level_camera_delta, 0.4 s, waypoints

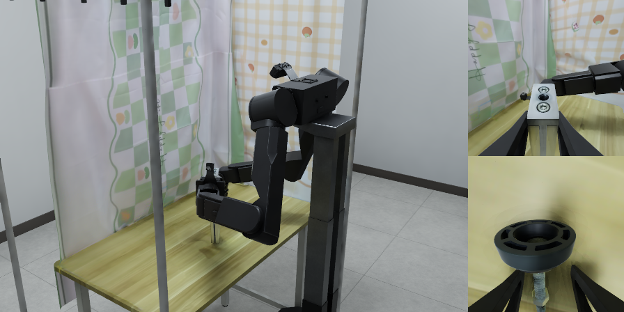R -88 959 1949, -22 97 7, 31 0 95, 52. L -76 683 1637, 7 -8 99, 100 2 -7, 30. Camera 979, 0 34 94, 100 0 0

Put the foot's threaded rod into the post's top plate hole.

R496502493499499501499 L490523493492497499470
